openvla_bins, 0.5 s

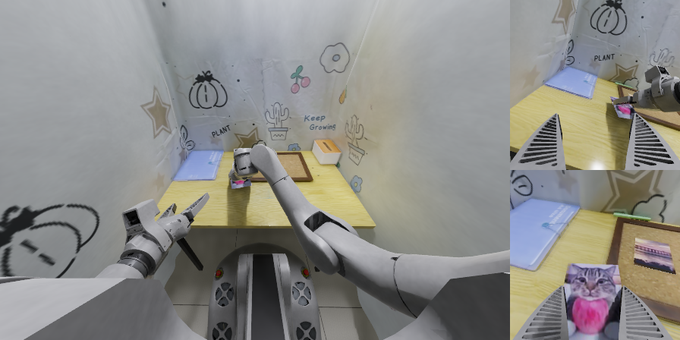R -85 34 784, -16 18 97, 97 -18 19, 91. L -230 111 507, 1 -30 96, 95 -31 -10, 119. Camera 572, -2 -78 -63

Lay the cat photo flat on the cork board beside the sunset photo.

179 110 148 128 139 136 190 128 128 128 128 128 128 254
